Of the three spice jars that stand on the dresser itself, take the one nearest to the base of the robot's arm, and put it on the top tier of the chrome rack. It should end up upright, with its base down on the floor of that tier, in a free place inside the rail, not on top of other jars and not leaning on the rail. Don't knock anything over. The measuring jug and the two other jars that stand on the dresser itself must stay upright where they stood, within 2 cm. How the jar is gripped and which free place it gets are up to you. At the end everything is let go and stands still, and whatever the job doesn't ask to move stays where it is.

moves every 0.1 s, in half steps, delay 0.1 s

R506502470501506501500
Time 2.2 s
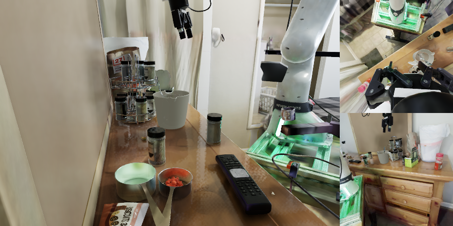C517 R518496488525597496463505407087e615420455

R511504442503510503500
R512504440503510503500
R521504423503514506500
R526504414503520508500
R529506406505524510500
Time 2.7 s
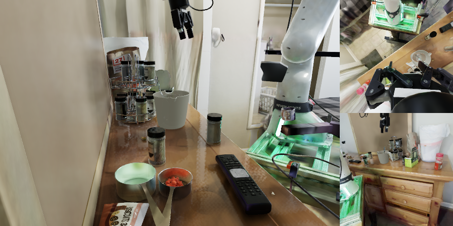C517 R519496478524597495458506409087e618420453

R525506430503520508500
R526508429505522510500
R525510424505526510500
R526512412506530511500
R522510430505524510500
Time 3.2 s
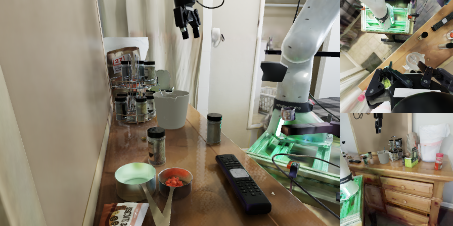C517 R522497464521598494446506416087e625421448

R523512429506526511495
R525514424506530511495
R526516414507534513500
R527520407507536513500
R529524406509536514500
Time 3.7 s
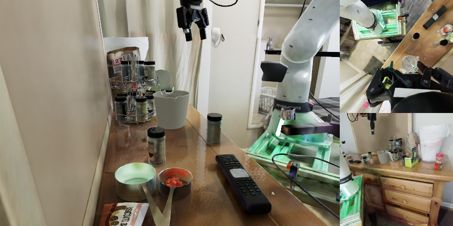C517 R525499448516599494433506426082e633424443

R529526409509536514500
R527532413507536513493
R526536414506536514493
R525540416506536514495
R518532443506528511500
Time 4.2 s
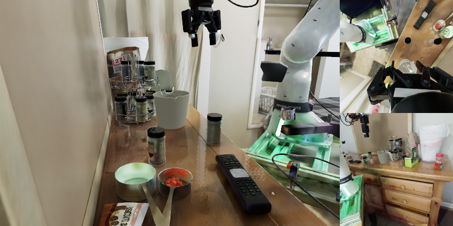C517 R529504430509600496419505442075e641428438

R518538449506526511500
R517546444505528510500
R518558434503530511500
R514546450503522508500
R513554457503520508500
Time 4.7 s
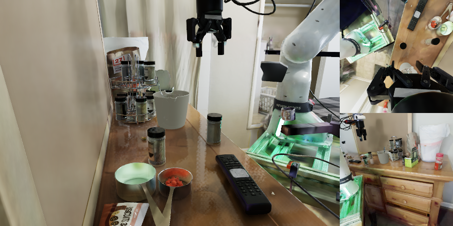C517 R531512418505600499411503454075e646431434

R512562461503520508500
R512576456503522508500
R510562469503518508500
R508564477503512506500
R505562486500508506500
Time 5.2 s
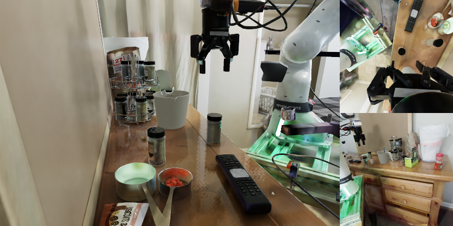C517 R533523411502600501407502463075e648432432

R504562487499506504500
R503560489
R501546490
R500540492
R500534494
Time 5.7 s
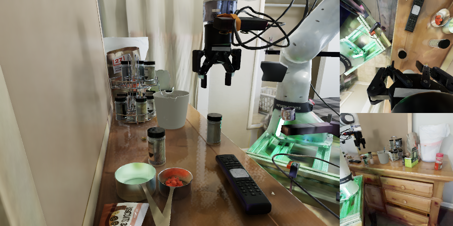C517 R534532410500600501407501464075e647432431

R498532496
R498530496
R498528496
R498526496
R497526497
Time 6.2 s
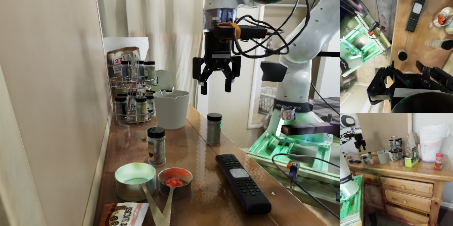C517 R534536410500600501407501464075e645431432

R497520497
R497514497
R496510499
R496508499
R496506502
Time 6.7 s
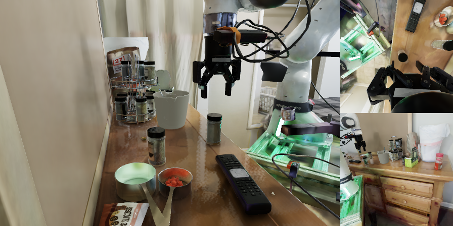C517 R534538409500600500407500464075e644431431

R499504501
hold
hold
hold
hold
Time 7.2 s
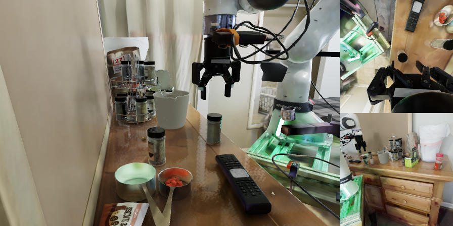C517 R534539409500600500406500465075e644431431

R500518503
R500536503
R503556503
R504564501
R503560500
R500552497
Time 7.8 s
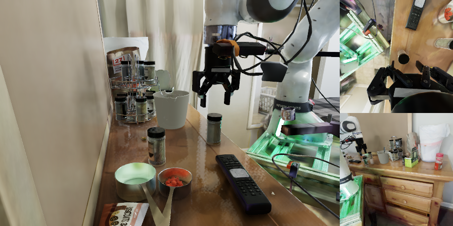C517 R534547410498600501406499466075e641430430

R500542494
R500534492
R500528492
R501522493
R501522493
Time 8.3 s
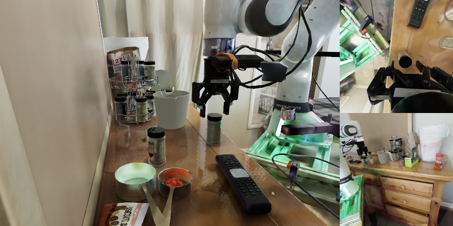C517 R534553411499600501406499466075e635428430

R501522493
R501522493
R501518493
R503512494
R503508494
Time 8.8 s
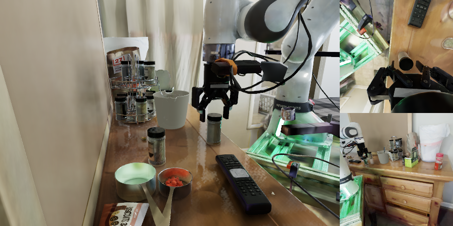C517 R534556410499600501406499466075e632427431

R501504496
R500504494
R500502494
R500502494
R501502496
R501502496
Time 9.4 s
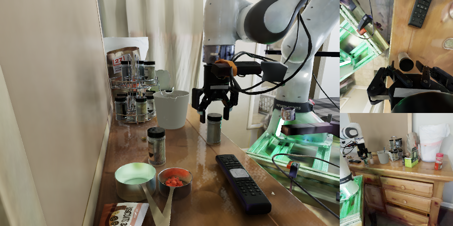C517 R534557410499600500406500466075e631427431

hold
hold
hold
hold
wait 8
R500498500500500500460
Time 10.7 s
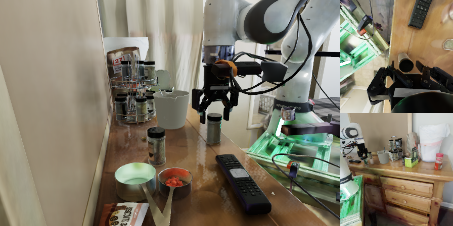C517 R534557410500600500406500465075e631427431

R500498500500500500460
R500498500500500500460
R500500500500500500460
R501500501500500500460
R501500501501500499460
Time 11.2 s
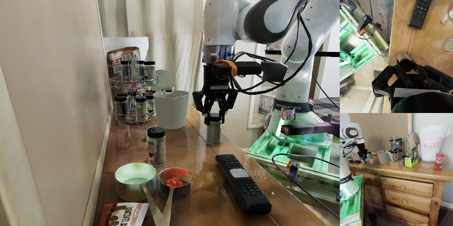C517 R534557410499600500406500465044e631427431

R501500501501500499460
R501500501500500500460
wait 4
R501476499
R501452499
R501414499
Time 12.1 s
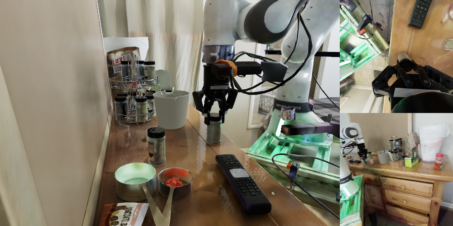C517 R534556410500600500406500465044e633427431

R500384500
R500358503
R502342504
R496336510
R491334516
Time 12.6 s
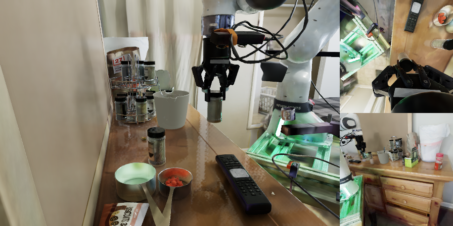C517 R533533409500600499406500466044e643430432

R470346529
R449358540
R432394549
R422424553
R418448555498498493490
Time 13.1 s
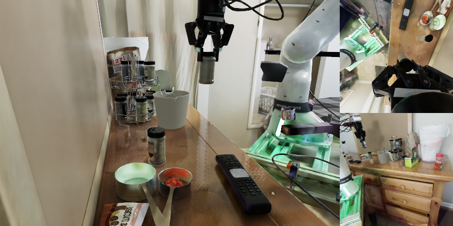C517 R525508415496600502406497467044e645431432

R439470538497496492490
R436480536497496492490
R430486539496494493490
R421488546497494494490
R433492536496494496490
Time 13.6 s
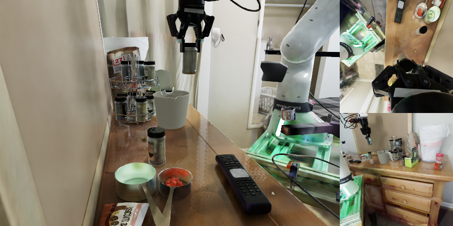C517 R513505424499600502405499467044e633427434

R426496537497494497490
R418498538499494499490
R406498544
R423500532
R419500533496496499490
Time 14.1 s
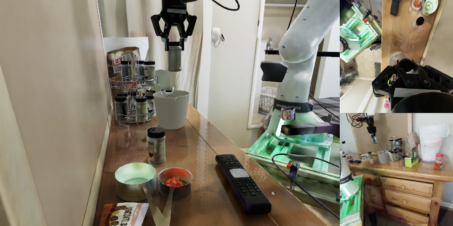C517 R501504432500600502406501467044e621423439

R415500535
R405500542
R420500532
R417502532
R413504534
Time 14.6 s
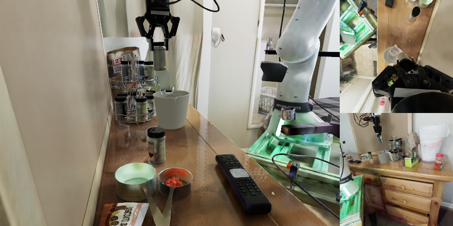C517 R490504440501600502406502466044e608422448

R408504537
R424504525
R430510522494500503490
R438512519
R442512517
